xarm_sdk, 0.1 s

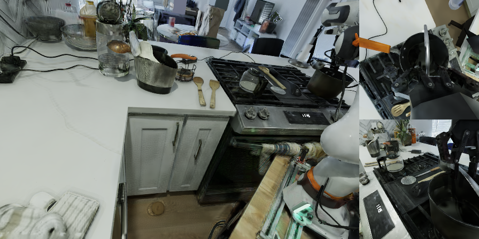R 150 -698 192, -30 -6 -95, -39 92 6, 40. Camera 225 620 447, 43 -65 -63, -74 -65 16
arm.set_servo_cartesian([150.3, -697.5, 191.8, 176.6, -17.3, -156.3])
arm.set_gripper_position(409)

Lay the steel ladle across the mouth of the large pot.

arm.set_servo_cartesian([150.7, -698.9, 195.7, 176.6, -17.3, -156.2])
arm.set_gripper_position(404)
